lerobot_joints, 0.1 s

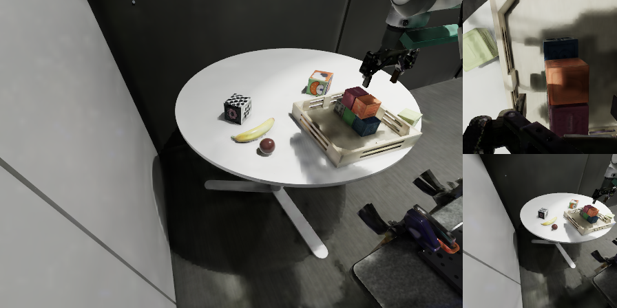R joints -5 13 -7 -128 4 140 1, 526 -118 166, -1 1 -100, 27 96 1, 86. Camera 146 532 534, 65 -26 -71, -43 -90 -7
{"j1.pos": -5.3, "j2.pos": 12.9, "j3.pos": -7.4, "j4.pos": -128.3, "j5.pos": 4.2, "j6.pos": 139.9, "j7.pos": 1.2, "grip.pos": 99}

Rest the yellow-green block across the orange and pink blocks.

{"j1.pos": -5.7, "j2.pos": 10.8, "j3.pos": -11.8, "j4.pos": -130.6, "j5.pos": 4.8, "j6.pos": 140.0, "j7.pos": 16.6, "grip.pos": 100}
